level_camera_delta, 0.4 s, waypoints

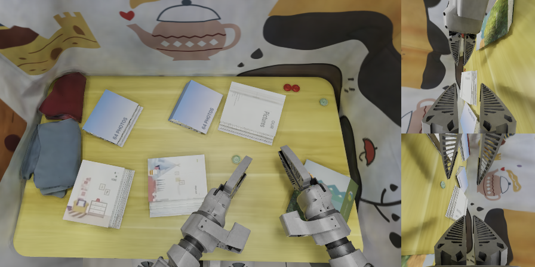R 222 668 174, -32 19 93, -6 -98 18, 20. L 110 679 130, 55 33 76, -6 93 -36, 70. Camera 780, -1 94 33, 100 2 0

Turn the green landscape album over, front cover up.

R545525384501521501501 L580489439494548482504
